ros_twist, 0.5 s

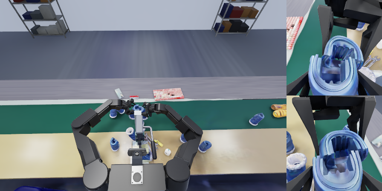R 509 -23 281, 19 87 -46, 98 -16 11, 63. L 523 20 287, 7 -85 -53, -100 -7 -2, 66. Camera -115 -26 1227, 64 -2 -77, -3 -100 0

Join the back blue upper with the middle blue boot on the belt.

right_twist: {linear: {x: 0.003, y: 0.007, z: -0.001}, angular: {x: -0.01, y: -0.01, z: -0.01}}
right_gripper: {position: 0.022}
left_twist: {linear: {x: 0.007, y: -0.006, z: -0.002}, angular: {x: 0.00, y: 0.01, z: 0.01}}
left_gripper: {position: 0.026}
